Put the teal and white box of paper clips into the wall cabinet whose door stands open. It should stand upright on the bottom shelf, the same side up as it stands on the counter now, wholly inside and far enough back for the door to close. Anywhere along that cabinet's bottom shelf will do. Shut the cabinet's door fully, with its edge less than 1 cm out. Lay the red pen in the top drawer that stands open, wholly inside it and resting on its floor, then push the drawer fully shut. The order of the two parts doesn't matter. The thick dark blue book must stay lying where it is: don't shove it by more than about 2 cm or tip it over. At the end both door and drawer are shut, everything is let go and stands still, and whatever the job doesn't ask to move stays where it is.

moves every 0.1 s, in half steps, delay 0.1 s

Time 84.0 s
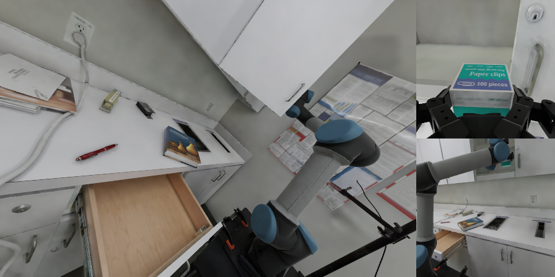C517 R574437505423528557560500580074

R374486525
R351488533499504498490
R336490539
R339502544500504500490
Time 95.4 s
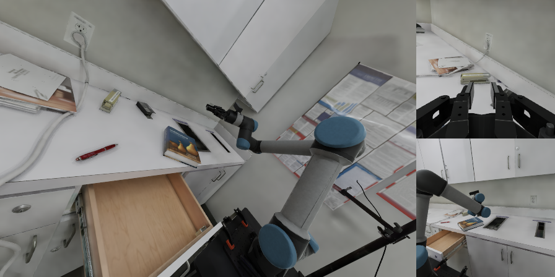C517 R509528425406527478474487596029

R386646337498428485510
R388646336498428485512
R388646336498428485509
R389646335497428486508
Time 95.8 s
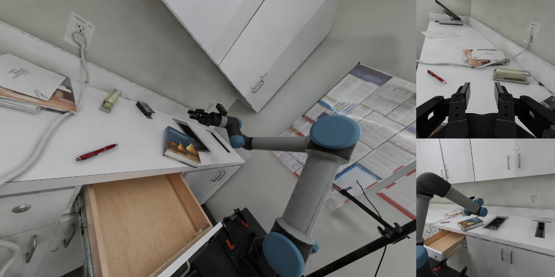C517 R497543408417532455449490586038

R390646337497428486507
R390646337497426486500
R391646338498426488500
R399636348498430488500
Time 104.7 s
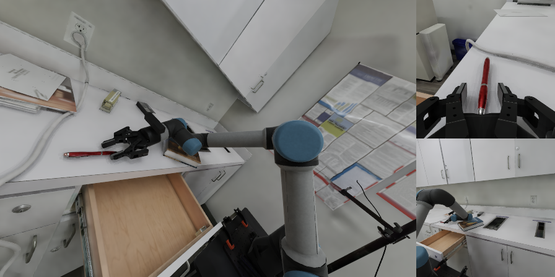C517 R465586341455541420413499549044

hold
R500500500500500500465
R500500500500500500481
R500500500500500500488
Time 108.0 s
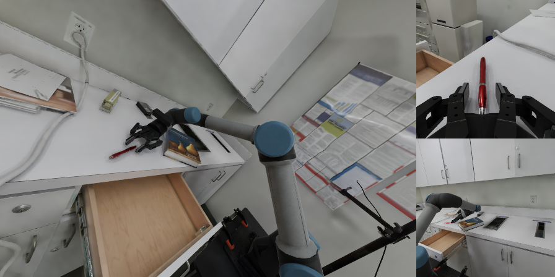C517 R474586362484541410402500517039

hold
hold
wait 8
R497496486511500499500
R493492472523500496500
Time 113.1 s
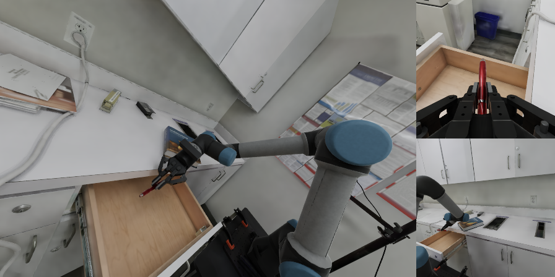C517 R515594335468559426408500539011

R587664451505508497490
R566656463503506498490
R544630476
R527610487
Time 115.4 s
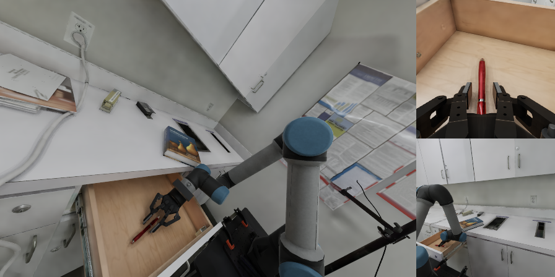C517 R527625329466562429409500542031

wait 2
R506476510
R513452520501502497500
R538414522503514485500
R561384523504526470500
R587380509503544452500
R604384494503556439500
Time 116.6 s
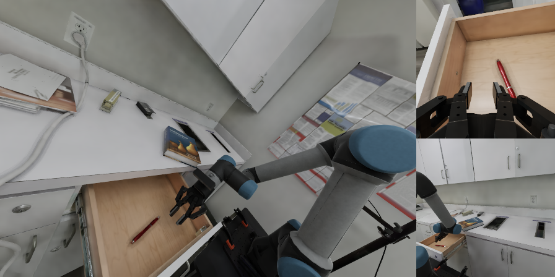C517 R545602329469575441434528570026

R628452451498578423483
R628460449498580423487
R628474451497580424484
R629484453495580425488
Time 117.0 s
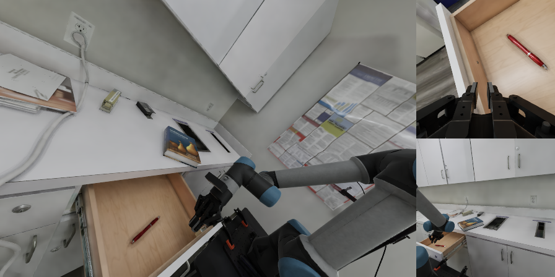C517 R560595324477583450471544585012

R626502459494582428488
R623516466492582429491
R608536481491582430495
R597552494489582431500
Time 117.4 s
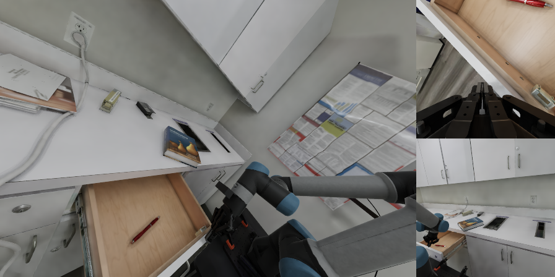C517 R574596319486588454515548586002

R572562510491574439500
R553568521492568445500
R525558532493550458499
R499546539495538471499
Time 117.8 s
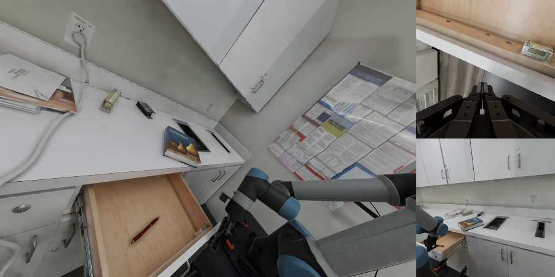C517 R582603321494588454551543574001

R476530548502522487499
R457518554510510501499
R432508570527500519499
R411504586540494535499
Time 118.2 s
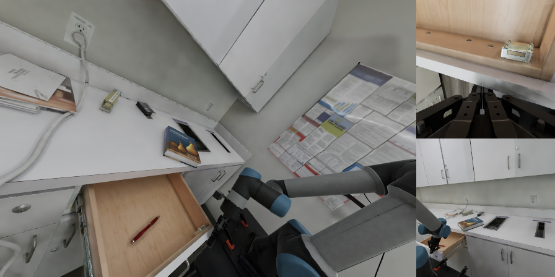C517 R579606326494589455559539570001

R389500605555488549499
R371498618564486561499
R363498624569484567499
R362496625573482569499
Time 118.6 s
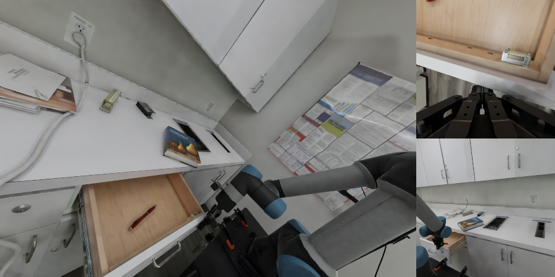C517 R564607341473594479546532583001

R363496624572482567499
R365496623572482567499
R369498622568482565499
R372498620567484563499
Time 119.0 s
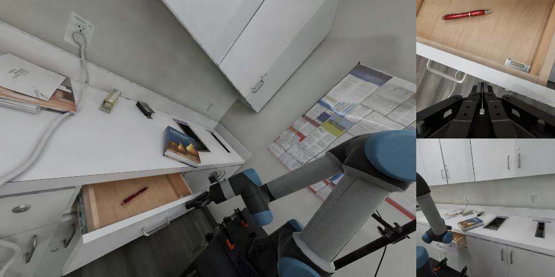C517 R547606356448585503533516593001

R387500605557486553499
R400500592548488544499
R422502573533492530499
R437502560520496519499
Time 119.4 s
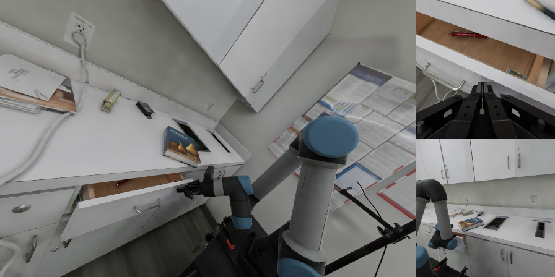C517 R535606367433572516526503596001

R452502545510498510499
R463502537505500504499
R473502526
R479504521
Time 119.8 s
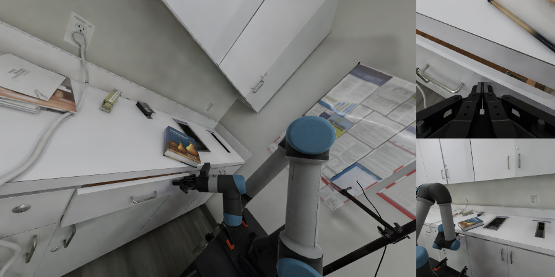C517 R530606372430568519525500597001

R487504514
R491504509
R496504505
R497504504
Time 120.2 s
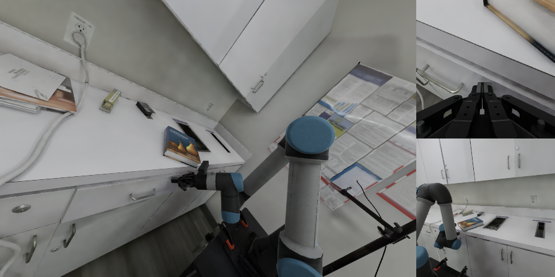C517 R528606374430568519525500597001

R500500500
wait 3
R517492490500500500514
R535486480
R555464472500500500540
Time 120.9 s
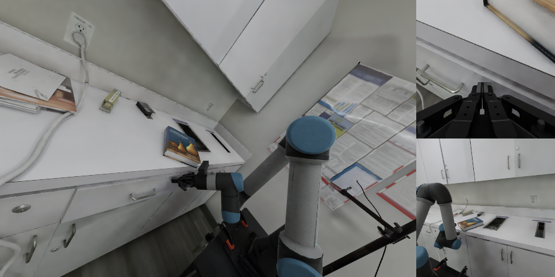C517 R530605373430569519526500597005

R572446464500500500540
R580432462500500500540
R582426463500500500540
R572436469500500500540
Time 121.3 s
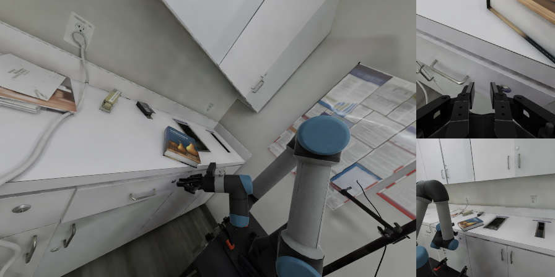C517 R537599369430568519526499597039

R561446473500500500540
R540466482500500500540
R525480488500500500533
R514490492500500500525
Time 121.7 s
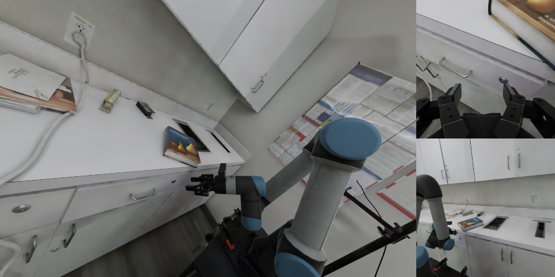C517 R544593366430568519526499597071

R507496496500500500513
R505498497
hold
hold
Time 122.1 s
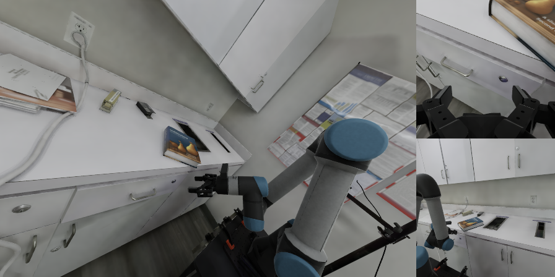C517 R545592366430568519526499597085

hold
hold
hold
hold
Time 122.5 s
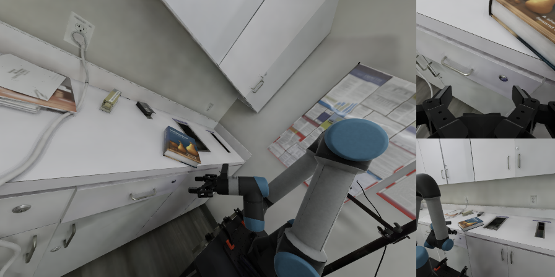C517 R545592366430568519526499597085

hold
hold
hold
hold
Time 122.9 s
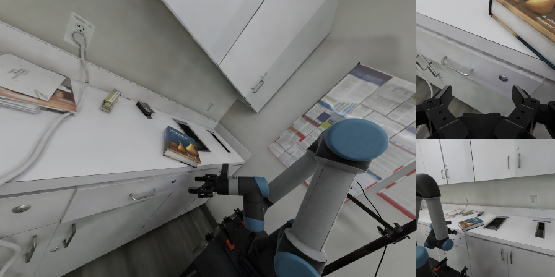C517 R545592366430568519526499597085

hold
hold
hold
hold
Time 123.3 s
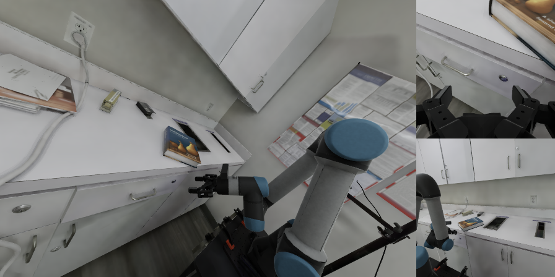C517 R545592366430568519526499597085

hold
hold
hold
hold
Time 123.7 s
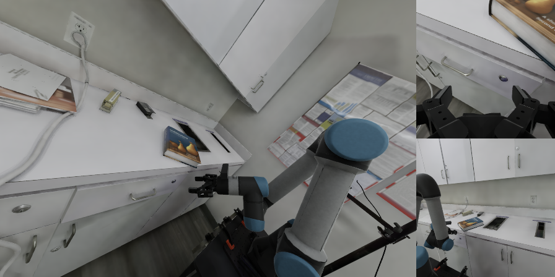C517 R545592366430568519526499597085

done
